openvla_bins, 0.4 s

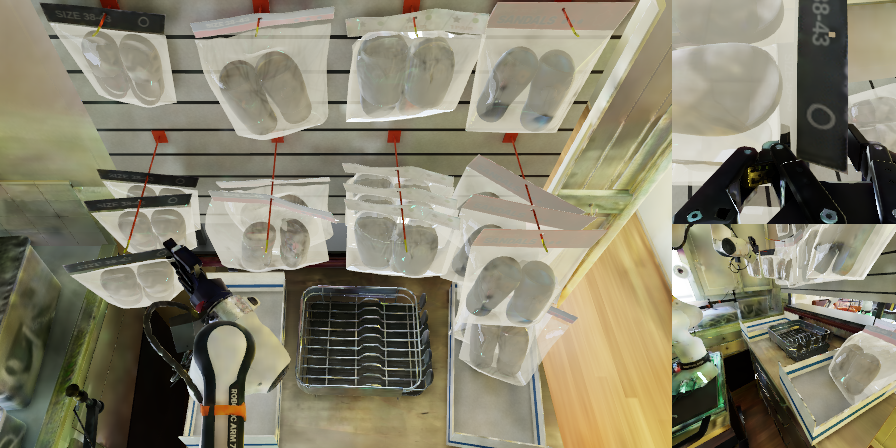R -335 56 1021, -69 -65 31, 17 -57 -81, 45. Camera 1504, 0 -59 -80

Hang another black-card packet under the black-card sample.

128 128 128 128 128 128 15
